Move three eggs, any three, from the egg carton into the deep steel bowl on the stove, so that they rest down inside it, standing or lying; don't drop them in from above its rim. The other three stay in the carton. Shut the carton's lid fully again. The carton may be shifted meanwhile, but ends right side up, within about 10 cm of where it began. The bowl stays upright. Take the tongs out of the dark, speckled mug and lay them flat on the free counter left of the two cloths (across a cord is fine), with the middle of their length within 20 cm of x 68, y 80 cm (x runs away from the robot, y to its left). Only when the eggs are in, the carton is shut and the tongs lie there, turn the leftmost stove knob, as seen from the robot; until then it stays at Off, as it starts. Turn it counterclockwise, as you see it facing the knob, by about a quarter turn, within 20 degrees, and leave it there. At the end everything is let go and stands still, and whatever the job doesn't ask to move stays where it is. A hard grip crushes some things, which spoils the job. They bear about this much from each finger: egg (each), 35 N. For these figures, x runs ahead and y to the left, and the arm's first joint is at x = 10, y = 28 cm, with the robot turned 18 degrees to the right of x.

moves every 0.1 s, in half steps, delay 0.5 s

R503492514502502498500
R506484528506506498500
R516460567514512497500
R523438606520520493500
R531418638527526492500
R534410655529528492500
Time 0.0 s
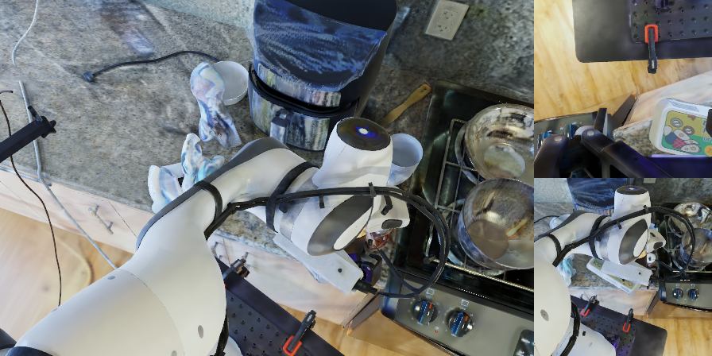C564 R532710301500597474425517564089e447610241

R536410659528528494500
R536412657528528496500
R533424638524526496500
R530436622522524497500
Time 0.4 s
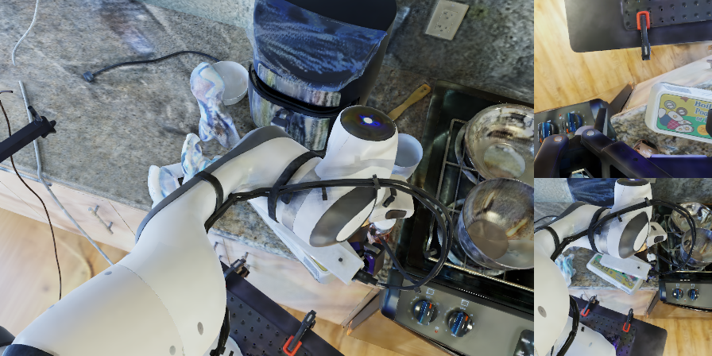C564 R534703311502598482430514570089e449609243

R522454594516518499500
R516466569512514499500
R509480547508510501500
R504486530506506500500
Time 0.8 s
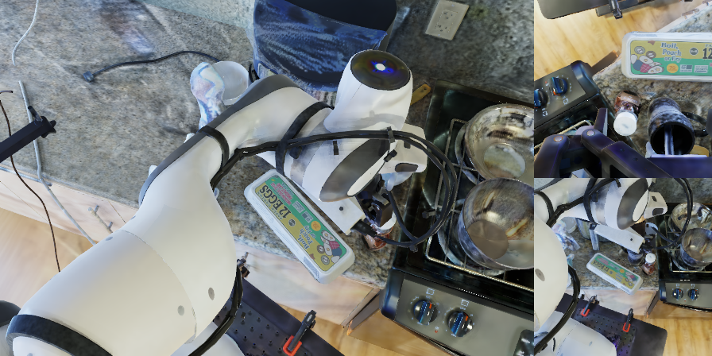C564 R539690332505600496440506580089e454607247

R501492522506504500500
R499492518504504500500
R499494518
R499494518
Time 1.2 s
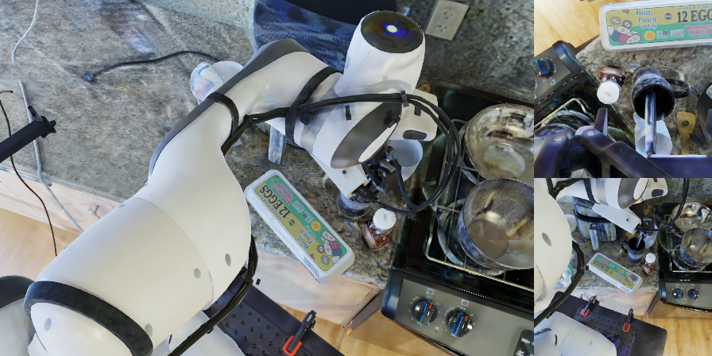C564 R542684342506600502446502584089e457605252

R499494516
R499496510
R500498504
hold
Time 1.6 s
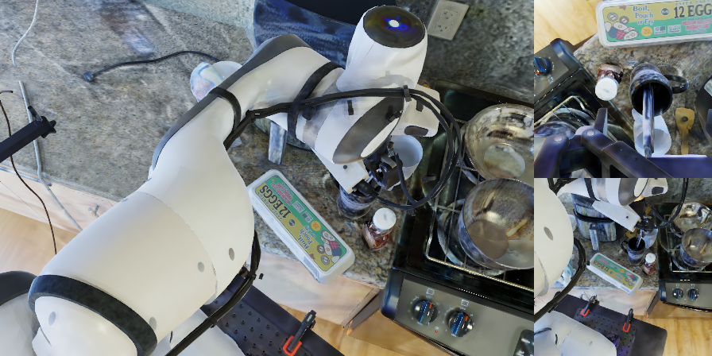C564 R542684343506600502447502585089e458604252

hold
hold
R502502502500504498487
R502506504500508494487
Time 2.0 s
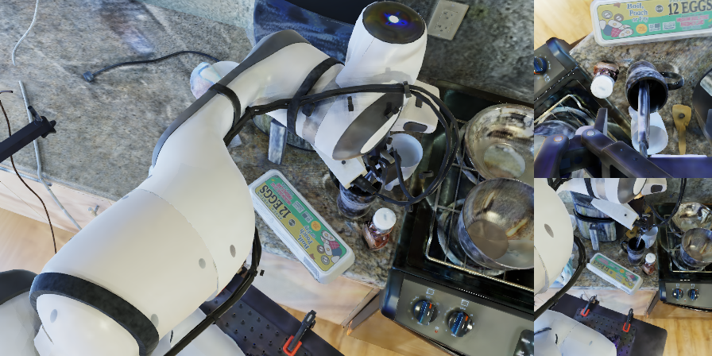C564 R542683345506600503448500585089e458604253

R505512510501518486490
R507520512501528480500
R511528511500536472500
R518534505498540468500
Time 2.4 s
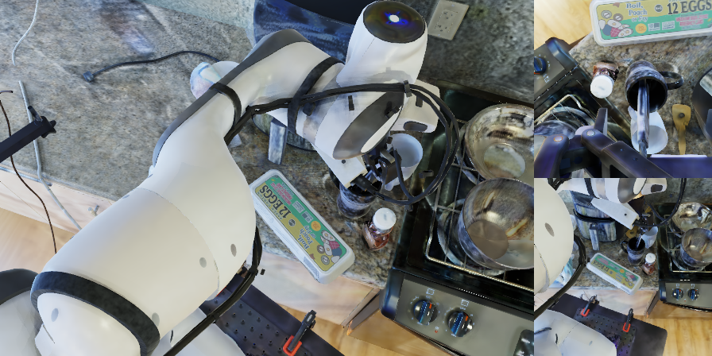C564 R542683345506600503448500585086e458604253

R520534501496542466500
R520534499496544464500
R522532499496544464500
R522530501496544464500
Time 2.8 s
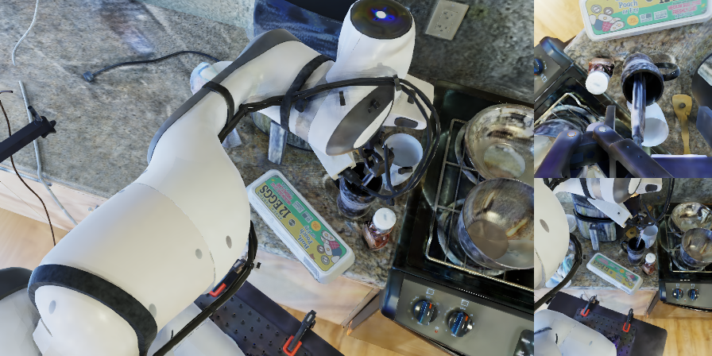C564 R542684350512599505459500591076e457604254

R524530504496544464500
R526530504496544464500
R528530506496544464500
R528530506498544464500
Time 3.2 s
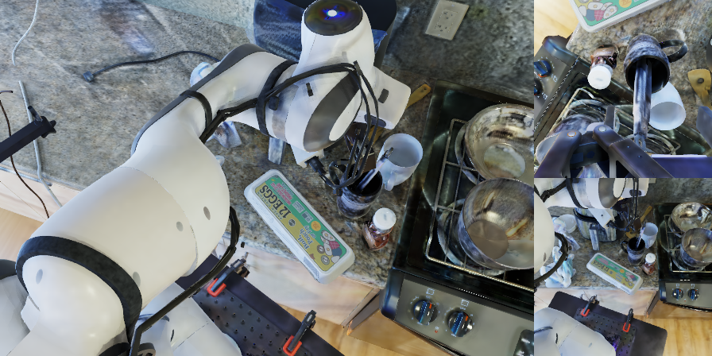C564 R543689353528596501481505598076e454604258

R528528508498542464500
R529524512498542464500
R533524510498540468500
R536526506496536472500
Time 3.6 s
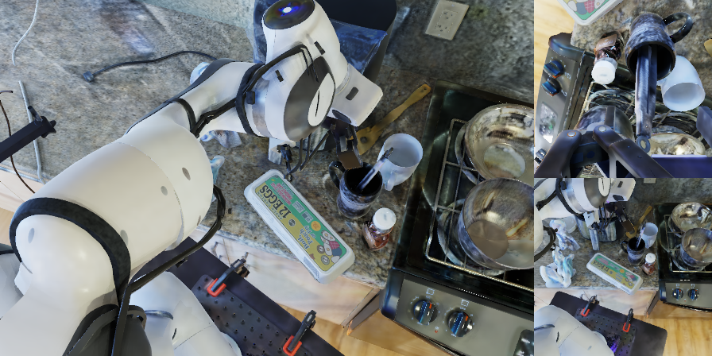C564 R544693356542591492505506600076e453604263

R546534495495528480500
R553542487493520484500
R555544480493512489500
R552540477492508493500
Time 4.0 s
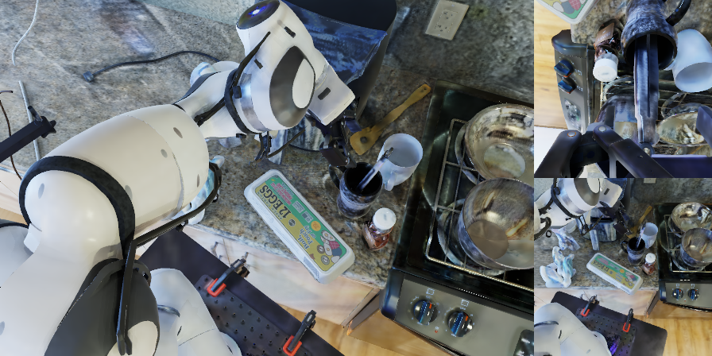C564 R545697359553583484527501596076e455604271

R545534479494504496500
R537522484496500496500
R533516488496498494500
R529512488496496494500
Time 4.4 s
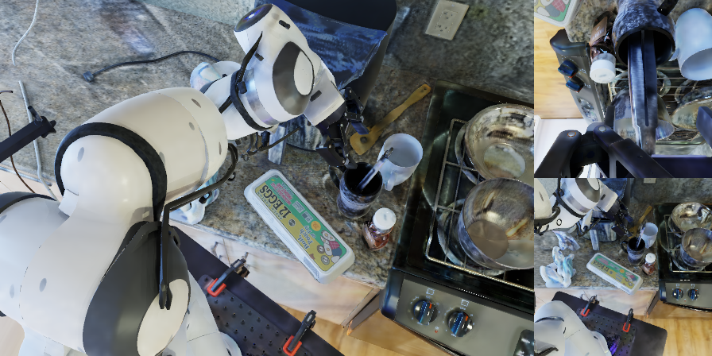C564 R550704359557579477539499592076e460603277

R529512488496496494500
R527514486496496496500
R525512484496498496500
R525512484494498496500
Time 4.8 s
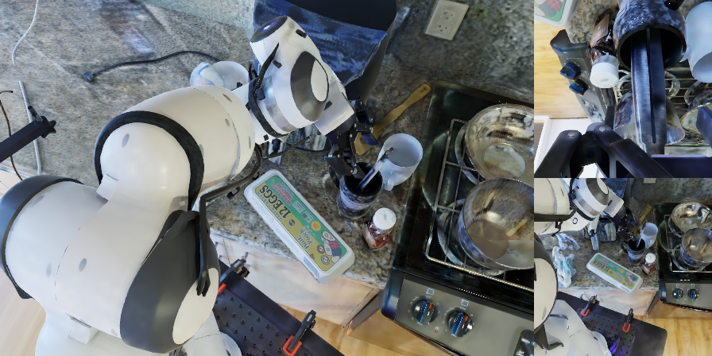C564 R554709357556579475541500591076e466603280

R525512484494498494500
R521508485496496494460
R519504487496496496460
R517500487496496496460
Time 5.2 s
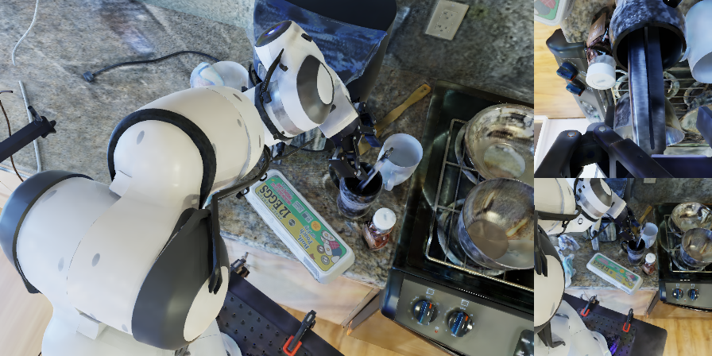C564 R556711357556579475541499591076e468603280

R517498485496496496460
R515498485494496496460
R515498485494496496460
R513500487496498496465
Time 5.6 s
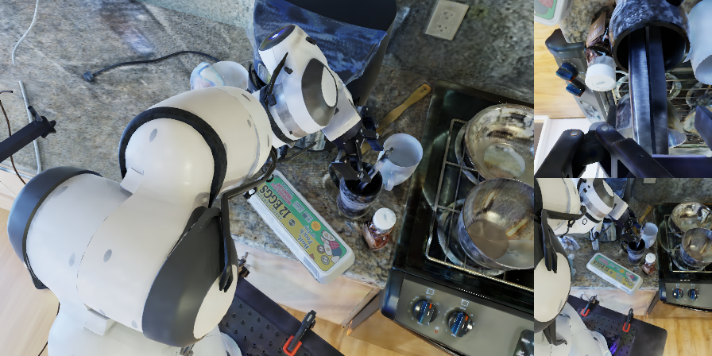C564 R557712357557579475541499591063e469603281

R509500489496498496466
R505500490496498498466
R501500492498500498467
R498500494
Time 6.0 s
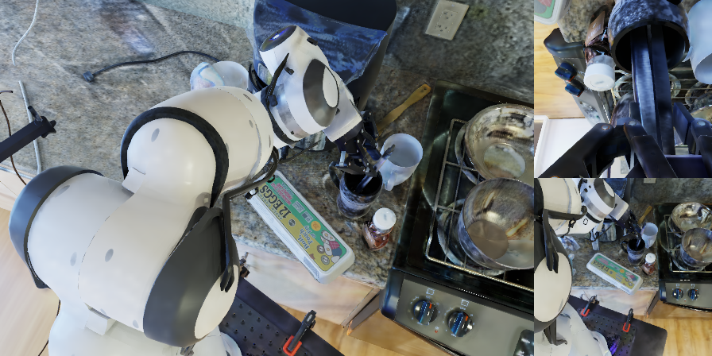C564 R558712356557578475541500591034e470603281

R498500496
R498500496
R498500496
R498500496
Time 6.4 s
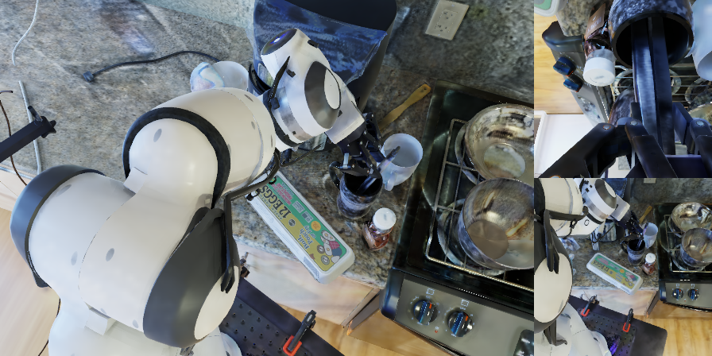C564 R559712356559577475540500592034e470603281

R498490496
R498480496
R498454498
R498428498
R498392500
R496366502
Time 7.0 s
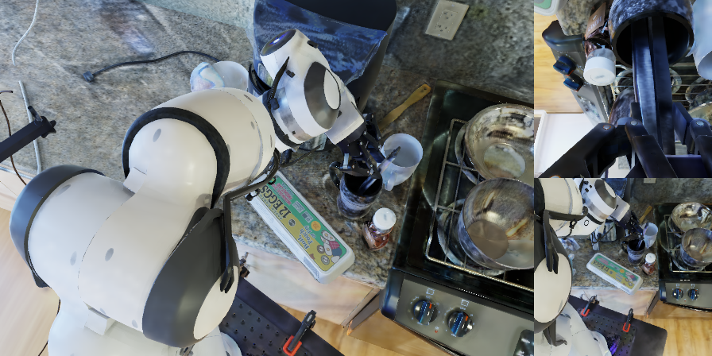C564 R559712355559577474540500592034e469603281

R493338508
R489326509
R487318509500498506490
R487320509499496508490
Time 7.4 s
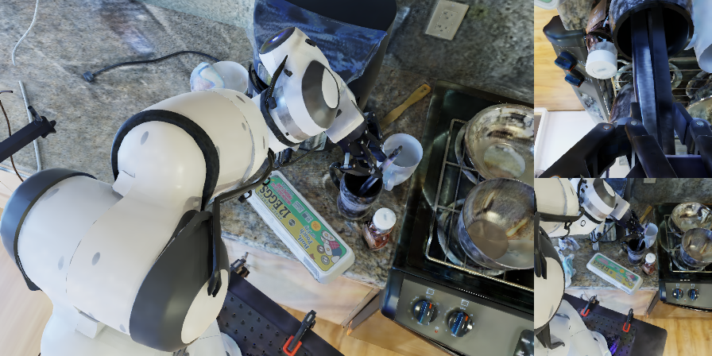C564 R560707354560576474540499591034e465603279

R473336516503496514490
R461350521505498518490
R407402540514500537490
R360448559523500552490
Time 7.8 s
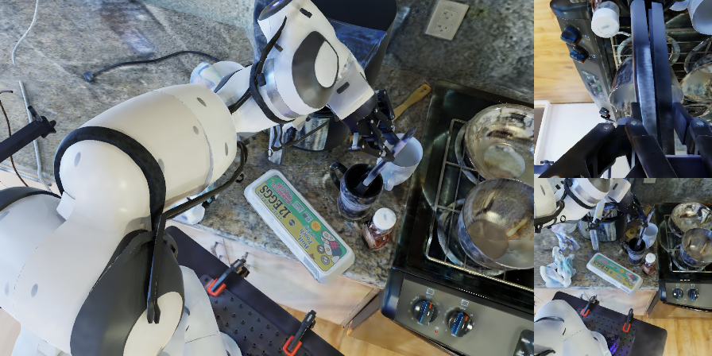C564 R561681353562574473541499591034e456604274

R323482573528500564490
R309496578530498568490
R307506577530498568490
R309512578530498566490
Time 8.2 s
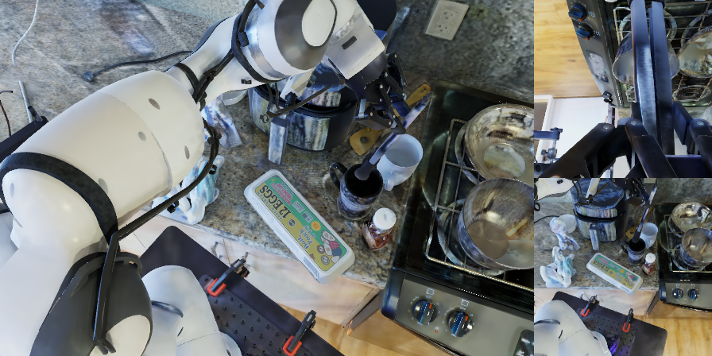C564 R557662354558577473543499590034e452604271

R314528580528498560490
R318538582526500556490
R322558583525500552490
R326574587523500548490
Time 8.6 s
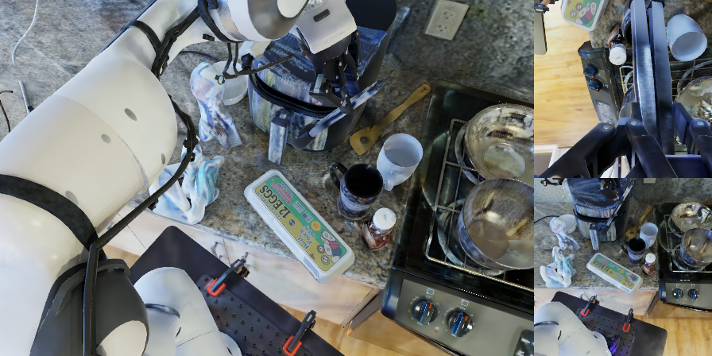C564 R531663363534593484546499589034e451604269

R330586593523502544490
R331590595521502541490
R331590595521502541490
R331588595521502541490
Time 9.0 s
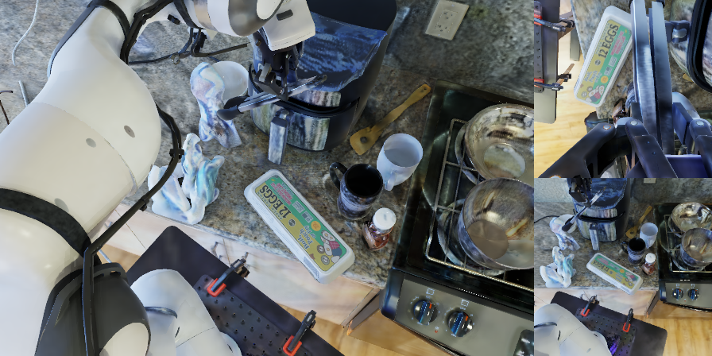C564 R505669373508600496546500589034e451604267

R329586595521502541490
R329584597521502543490
R327582597521502543490
R327582599521504543490
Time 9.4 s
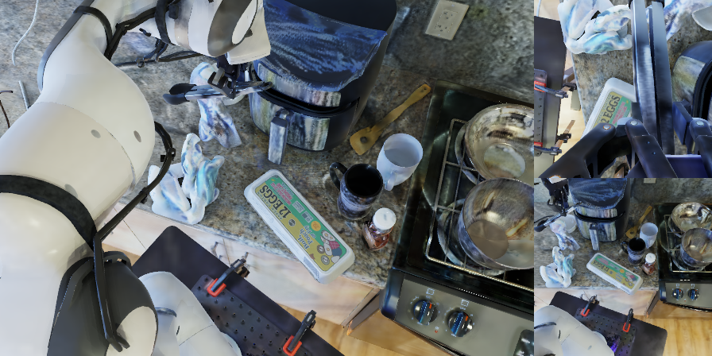C564 R481684385491599505546500589034e453604268

R329584597519504543490
R331586595517504543490
R342594590515504541490
R350600586513502539490
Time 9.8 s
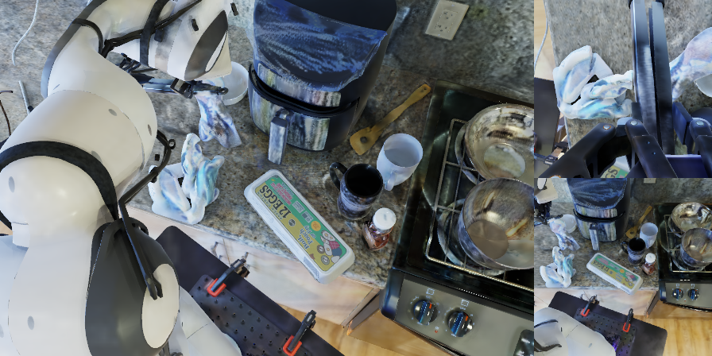C564 R458699396475596514546499589034e458603273

R365612577510502535490
R375620574508502533490
R385626573508500529490
R391630571508500527490
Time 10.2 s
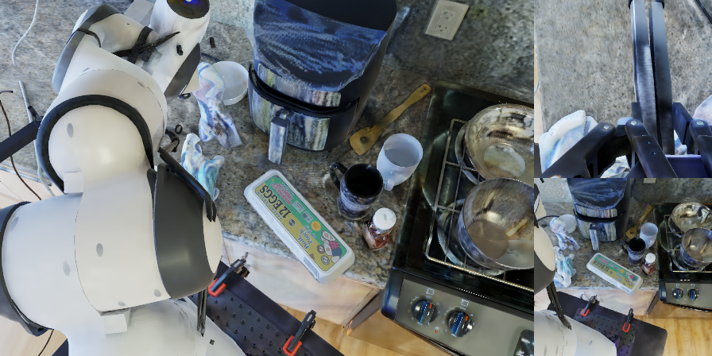C564 R436713407461589523547497588034e467605286

R397636571507500522490
R399640572507502520490
R420622563505502516490
R440604554503502512490
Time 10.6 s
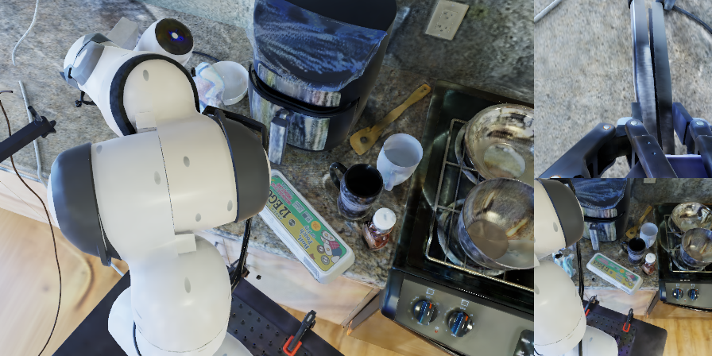C564 R418733413451583528547498588034e479614308

R465582546503502508490
R481562541504502506490
R488548533
R490542527
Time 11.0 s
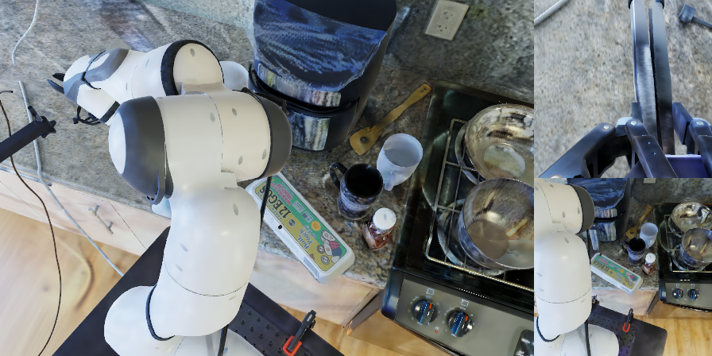C564 R407749418446579529547499588034e484626324

R490534523
R493528520
R493522520502500500524
R493518518502500500524
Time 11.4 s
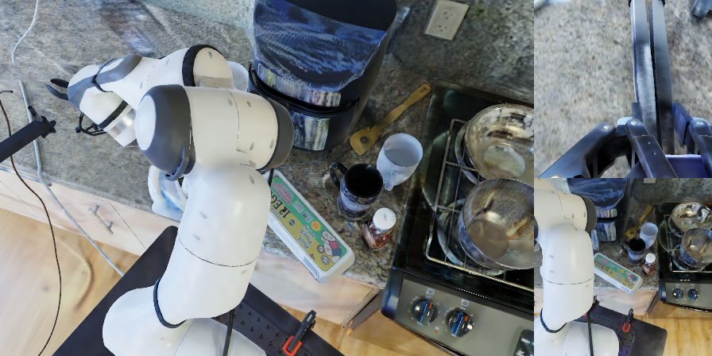C564 R403759420443577530547501588034e486637333

R493516518502500500524
R493514516502500500517
R493514516502500500508
R493514516
